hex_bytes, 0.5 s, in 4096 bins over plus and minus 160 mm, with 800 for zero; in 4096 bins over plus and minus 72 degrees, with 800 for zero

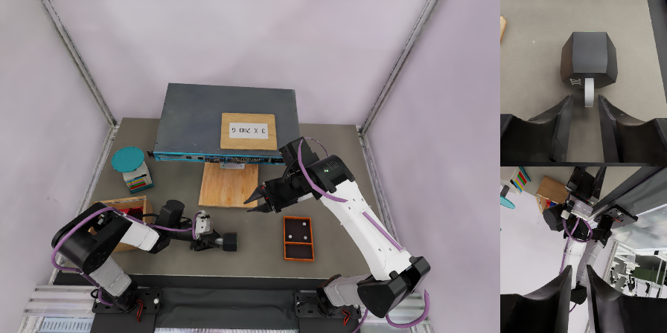R 21 656 330, -58 81 8, 36 34 -87, 18. L -91 936 335, 93 37 0, 1 -2 -100, 32. Camera 964, 2 82 57, 100 -3 0

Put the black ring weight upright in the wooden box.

800800800800800800CBB8037F280C7FA80F7FEA28
